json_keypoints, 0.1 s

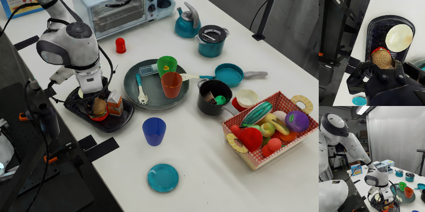R 361 -12 42, 0 0 -100, 90 43 0, 63. Camera 102 -756 982, 37 51 -78, 81 -58 0
{"arm": {"points": [361.2, -12.7, 161.9, 323.7, -30.5, 41.9, 398.5, 5.6, 41.9]}}

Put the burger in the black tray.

{"arm": {"points": [360.5, -12.2, 161.9, 315.3, -33.6, 41.9, 405.3, 9.8, 41.8]}}
